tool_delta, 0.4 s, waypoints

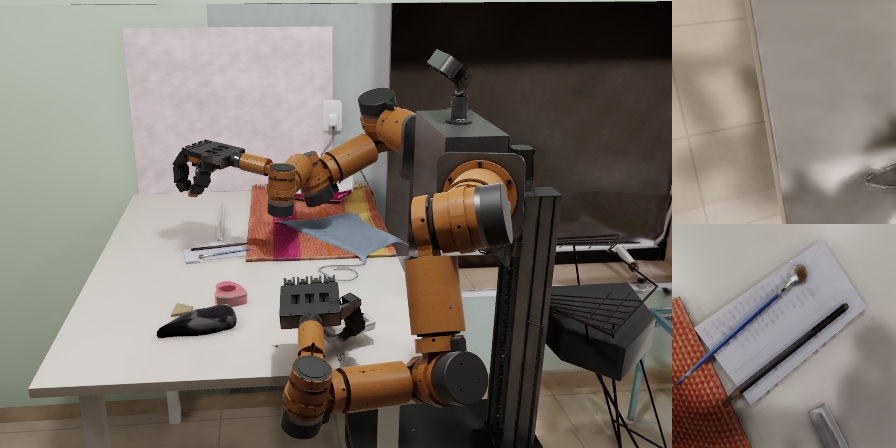R -435 621 1994, -30 95 -11, 46 5 -88, 52, tips -96 -74 149, -104 -125 152, -80 -144 151, -38 -90 41, -19 -109 34. L -1 767 1406, 28 92 26, -61 -3 79, 40, tips -93 74 149, -110 131 148, -74 135 147, -37 91 42, -19 109 34. Camera 820, 0 34 94, 100 0 0

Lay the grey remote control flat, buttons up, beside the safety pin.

R500500500500500500499i500500500m500500500r500500500l500500500 L584517477494501486498t499500500i500500500m500500500r500500500l500500500
